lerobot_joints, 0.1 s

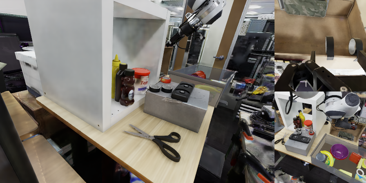R joints -33 9 5 -119 55 156 -76, 627 -299 256, 66 4 -75, -7 100 0, 75. Camera 310 588 313, 46 -79 -40, -84 -54 10
{"j1.pos": -32.9, "j2.pos": 9.2, "j3.pos": 5.1, "j4.pos": -119.3, "j5.pos": 54.6, "j6.pos": 155.8, "j7.pos": -76.0, "grip.pos": 86}

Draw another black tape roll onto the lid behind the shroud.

{"j1.pos": -33.8, "j2.pos": 11.1, "j3.pos": 5.6, "j4.pos": -117.2, "j5.pos": 55.0, "j6.pos": 154.5, "j7.pos": -77.6, "grip.pos": 86}
